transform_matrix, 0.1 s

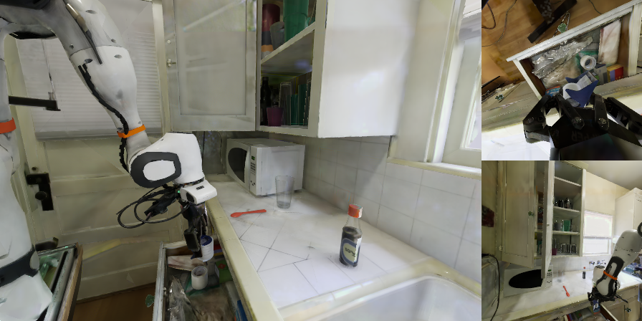R 412 -76 19, 11 -6 -99, 63 78 2, 60. Camera 209 -572 390, 56 80 -20, 82 -57 0
matrix: -0.771 0.628 0.105 0.412 0.625 0.778 -0.061 -0.076 -0.121 0.019 -0.993 0.019; gripper: 0.060

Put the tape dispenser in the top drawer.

matrix: -0.777 0.619 0.111 0.416 0.617 0.785 -0.058 -0.083 -0.123 0.023 -0.992 -0.025; gripper: 0.021
